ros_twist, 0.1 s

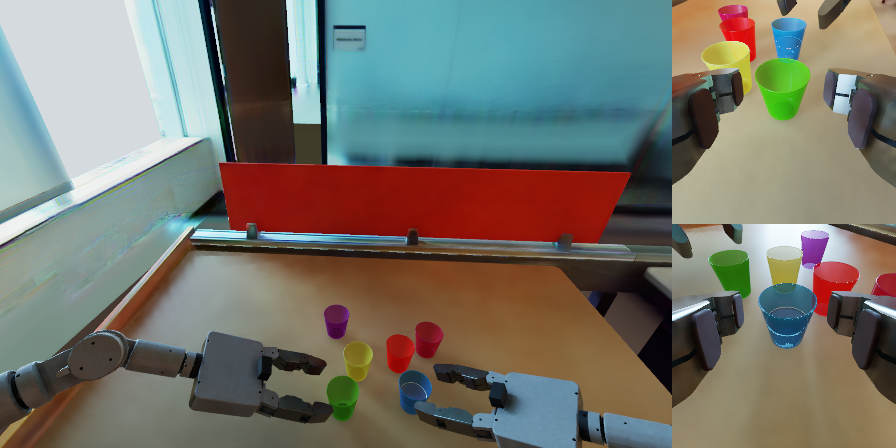R 505 -221 100, 51 73 -46, 81 -58 -3, 101. L 506 31 105, 16 -86 -48, -99 -16 -4, 100. Base. Camera 53 0 808, 87 0 -50, 1 -100 0

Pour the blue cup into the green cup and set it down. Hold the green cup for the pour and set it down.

right_twist: {linear: {x: -0.018, y: -0.021, z: 0.052}, angular: {x: 0.00, y: 0.00, z: 0.00}}
right_gripper: {position: 0.101}
left_twist: {linear: {x: -0.003, y: 0.033, z: 0.045}, angular: {x: 0.00, y: 0.00, z: 0.00}}
left_gripper: {position: 0.101}
cmd_vel: {linear: {x: 0.000, y: 0.000}, angular: {z: 0.00}}
